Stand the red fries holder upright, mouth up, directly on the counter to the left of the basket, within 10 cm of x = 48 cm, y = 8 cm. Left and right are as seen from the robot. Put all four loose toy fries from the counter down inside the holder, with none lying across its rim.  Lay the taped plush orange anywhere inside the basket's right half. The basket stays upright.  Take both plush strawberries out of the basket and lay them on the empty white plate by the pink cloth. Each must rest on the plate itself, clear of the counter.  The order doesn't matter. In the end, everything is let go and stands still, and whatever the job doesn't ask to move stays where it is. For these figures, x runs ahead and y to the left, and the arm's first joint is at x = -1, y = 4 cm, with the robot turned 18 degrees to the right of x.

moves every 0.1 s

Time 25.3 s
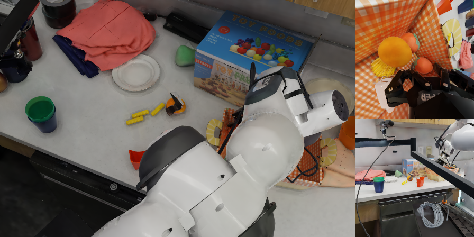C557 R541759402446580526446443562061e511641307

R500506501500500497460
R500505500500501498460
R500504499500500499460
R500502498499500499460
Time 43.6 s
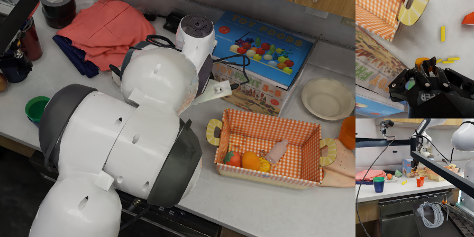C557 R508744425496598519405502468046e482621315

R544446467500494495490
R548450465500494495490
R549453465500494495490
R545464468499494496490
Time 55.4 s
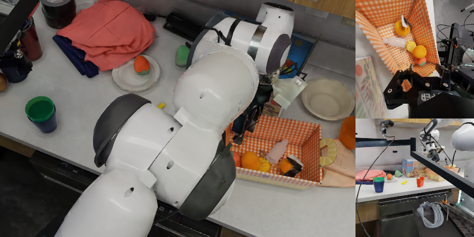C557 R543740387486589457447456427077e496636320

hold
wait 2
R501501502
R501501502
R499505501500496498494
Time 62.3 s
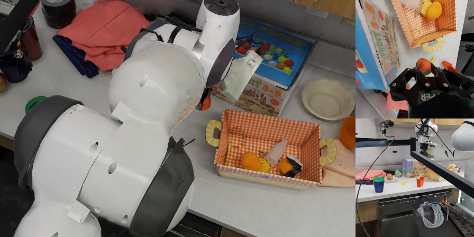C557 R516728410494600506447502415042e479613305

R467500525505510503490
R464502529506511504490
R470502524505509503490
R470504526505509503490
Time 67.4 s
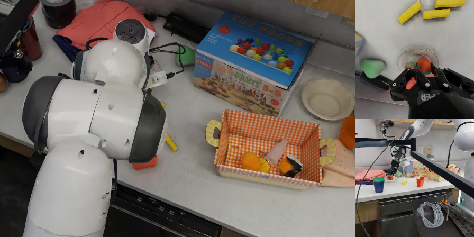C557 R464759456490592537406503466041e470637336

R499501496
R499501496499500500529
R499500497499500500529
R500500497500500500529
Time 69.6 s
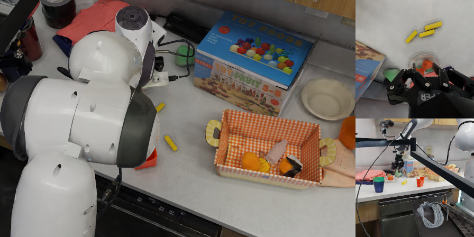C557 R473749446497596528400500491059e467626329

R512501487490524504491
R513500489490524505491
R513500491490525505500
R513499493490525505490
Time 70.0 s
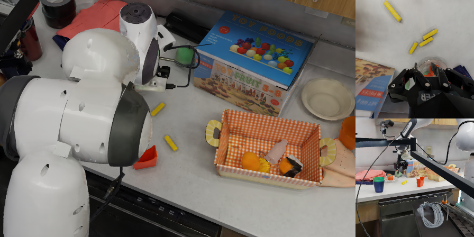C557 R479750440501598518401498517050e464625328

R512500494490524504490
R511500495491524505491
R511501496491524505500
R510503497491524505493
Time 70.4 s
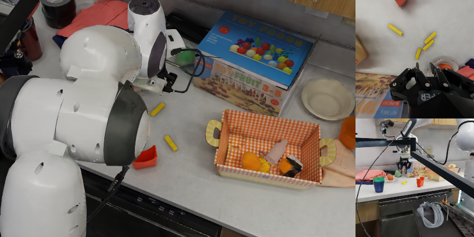C557 R484749434502600507409499542040e464625329

R510505498490524505492
R508510501491521505493
R506516504493519505500
R501527509496512504500
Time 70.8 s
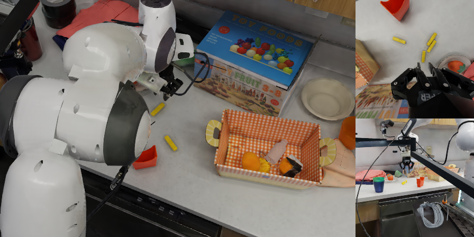C557 R489750430500600498421501561033e464626330

R498533511498506503500
R494534512499502503500
R493527514
R494523517
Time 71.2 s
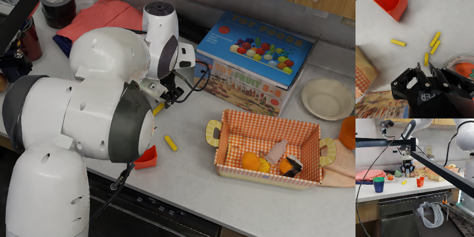C557 R489757428499600495423503564033e465630332

R494520517502500502500
R494518517502500502500
R495516517502500502500
R495516517502500502500
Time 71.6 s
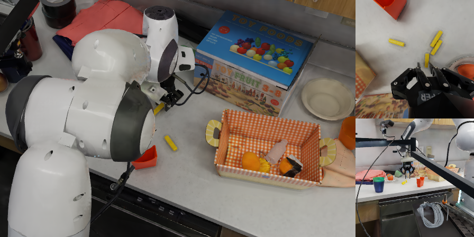C557 R489761429499600495423503564033e465632334

R495516517502500502500
R495517516503500502500
R495517516503500502500
R494514516502500502500
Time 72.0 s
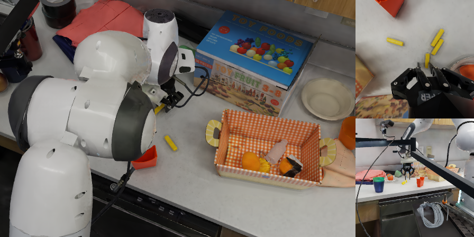C557 R489763429500600495423503564033e465633335

R494512515502500502500
R494509515502500502500
R495508515502500502500
R495507515502500502500
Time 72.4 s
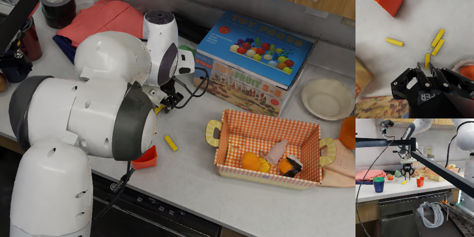C557 R489764429499600495423503564033e465634335

R495507515502500502500
R496507514
R497507510
R499505506
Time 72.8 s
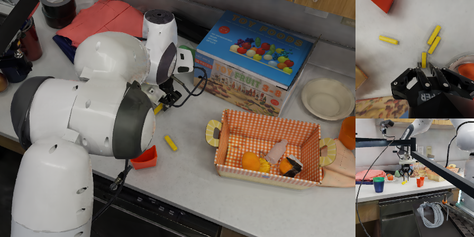C557 R488766433498600496424501564033e465636337

R501502502
R501498499
R501497498
R500497497
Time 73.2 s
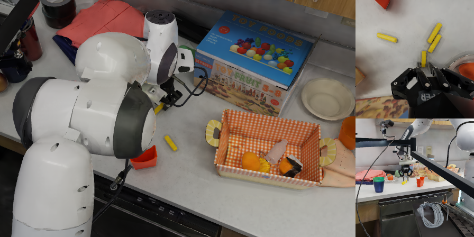C557 R488766433498600497423501564033e465637338

R499497497
R499497497
R499497497
R499497497
R499497497
R499497497
R499498497500501501468
R499498497500501501468
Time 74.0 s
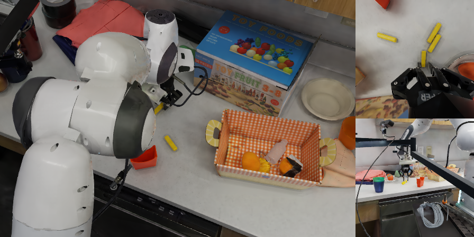C557 R488766434498600497423500564023e465637337

R499499496500500500469
R500499496500500500486
R500500496500500500488
R500500498500500500488
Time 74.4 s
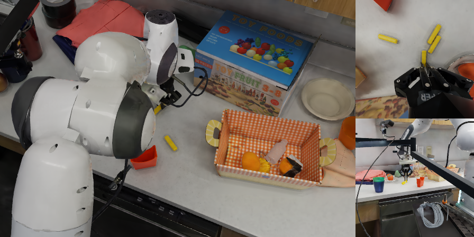C557 R488766433498600497423500564013e465636337

R500500500500500500488
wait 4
R501487500
R502473499
R507456493502502497490
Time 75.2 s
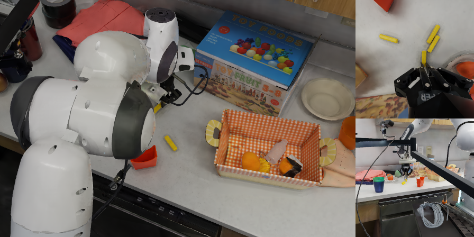C557 R488762433498600498423499564012e465634335

R511444486503505494490
R514437473503507491490
R517435464504509488490
R514444456506512485490
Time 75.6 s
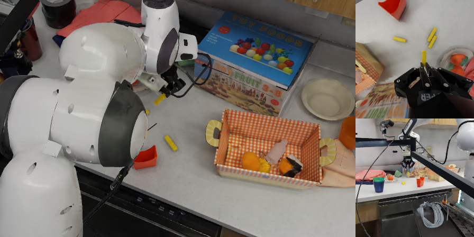C557 R493745429505600503427501568012e462623326

R509454452508513483490
R501470447509514482490
R495481444509514482490
R493490458507511488490
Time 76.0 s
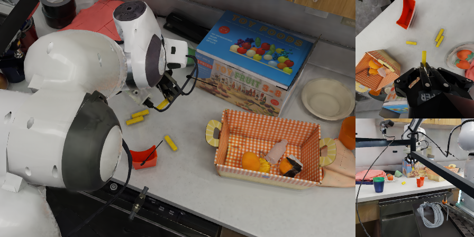C557 R494735416523597509437508578012e456611312

R492494460508510489490
R495494462509511488490
R496494459510512485490
R493494456510512486490
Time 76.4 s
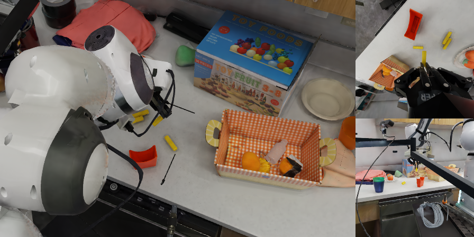C557 R493735404537592512447510584012e454606303

R490493454511512486490
R491491454512513486490
R492489453512514484490
R493487454512515483490
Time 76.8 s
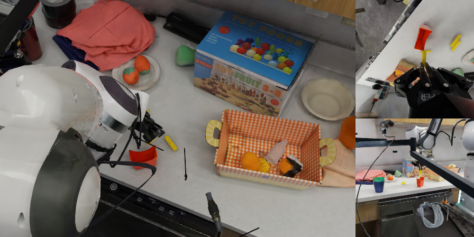C557 R489736389552584516459508591012e453603294

R496486469509511487490
R492483482510511486490
R490480492511511484490
R486481503512512482490
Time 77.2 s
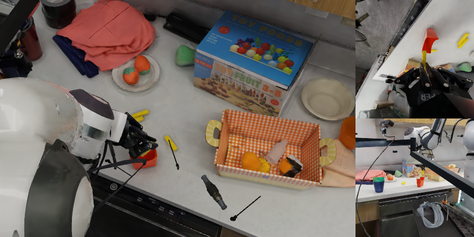C557 R485734381564576515471506595012e451601288

R484484510512511483490
R489487514510508487490
R496496516507506491490
R502503518504504494490
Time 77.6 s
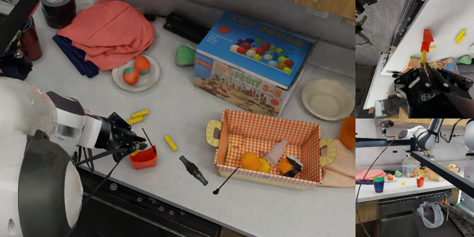C557 R479732379572568515478502597012e449601289

R505506519503503495490
R505508519503502495490
R504508519503502495490
R503508519503501495490
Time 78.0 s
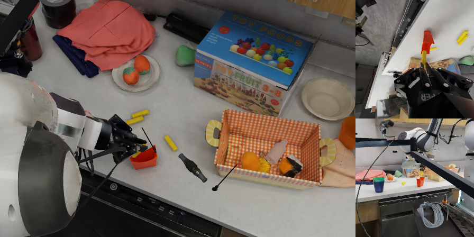C557 R479735379572568514479503598012e448602292

R502507520504501496490
R502504520504501496490
R502501519504501496490
R502499519503500496490
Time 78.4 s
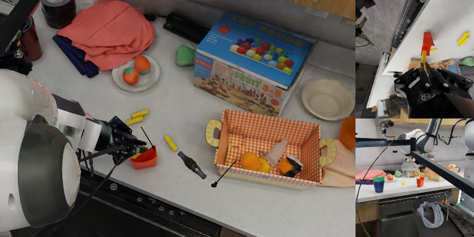C557 R479737380573567513480502598012e447603294

R502498519503500497490
R503497519503500497490
R503498518503500497490
R503499516503500497490
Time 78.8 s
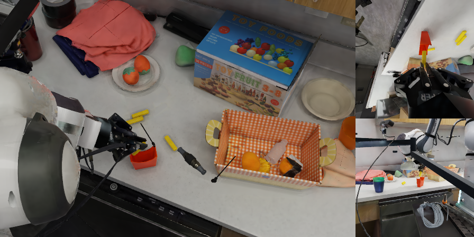C557 R479736382573566515479501598012e447603296

R503500510502501497490
R503501505
R502500501
R502499499
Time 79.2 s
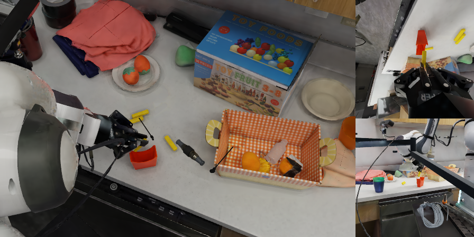C557 R480737385575564515480500598012e446604299

R501498498
R501497498
R500497498
R499497498
R499497498
R499497498
R499497498
R499497498
R501510497
R504523496500498500490
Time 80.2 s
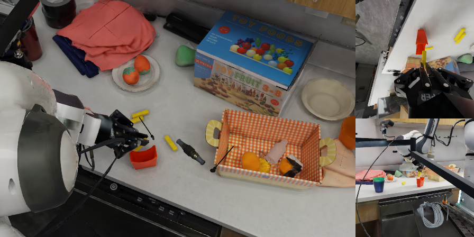C557 R480737385576564516480500598012e446604299

R504532495
R504539495
R502543497
R502542499
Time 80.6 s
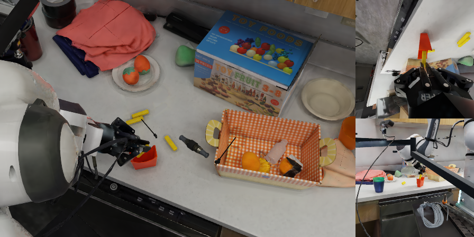C557 R481743383576563517478499598012e445606303

R501534502
R501525504
R501517506499501502514
R501513507499500502510
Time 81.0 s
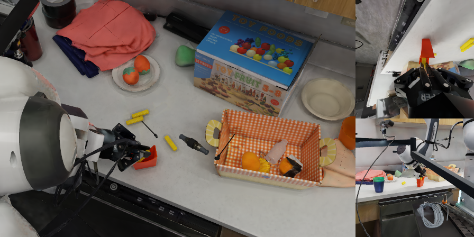C557 R481747382576563517479500598017e444608307

R501512506500500503510
R501513505
R502512503
R503509502
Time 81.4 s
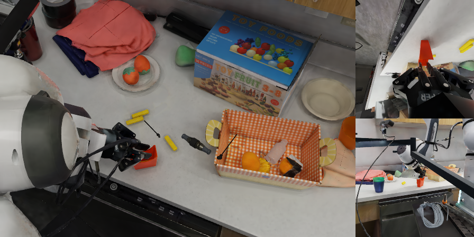C557 R481749383575564517478500598022e444608308

R501506502
R500502502
hold
R499498500
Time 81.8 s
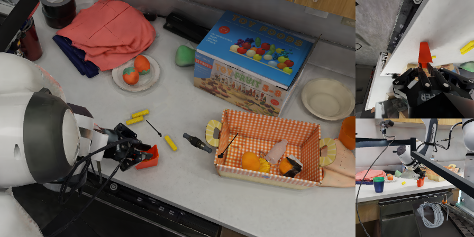C557 R481751384575565516479500598022e444609309

R499498499
R495483499
R491468499
R489466506498499506500
R490467511495498512500
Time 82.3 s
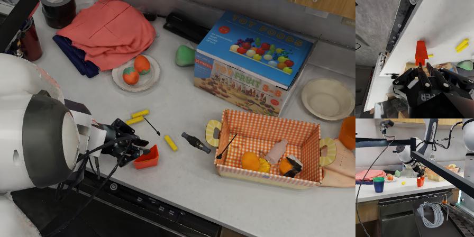C557 R479747387573566517478499597022e445608307

R494477519492497519500
R498488526491497523500
R502496531491496525510
R502501534491496526510
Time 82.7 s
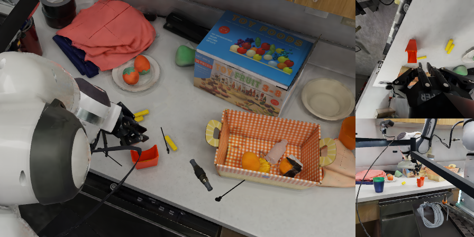C557 R479744394555582513474501597027e449606304

R500504536491495526510
R498508539491495526500
R496512541491494525500
R494514543491494525500
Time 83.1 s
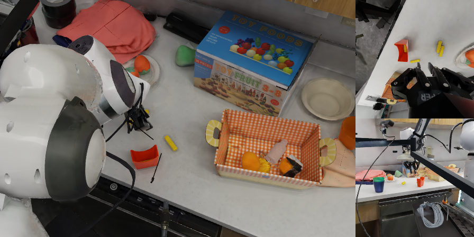C557 R480744404531595508470502595032e453609309

R493514544491494526500
R493514544490494526500
R493512544490494527500
R491511545490494528500
